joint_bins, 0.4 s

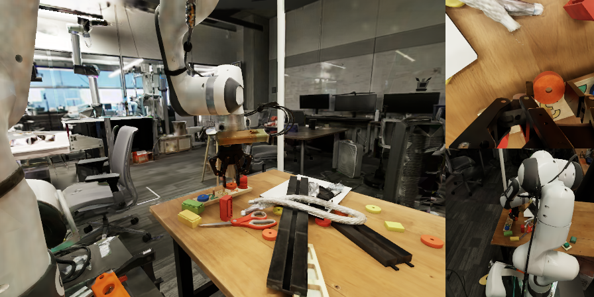R joints -7 19 28 -131 -16 148 -33, 500 198 68, 1 0 -100, -91 42 -1, 36. Camera 76 -304 319, 60 77 -21, 78 -62 -3

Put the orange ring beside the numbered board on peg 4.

138 130 121 140 130 119 188 1
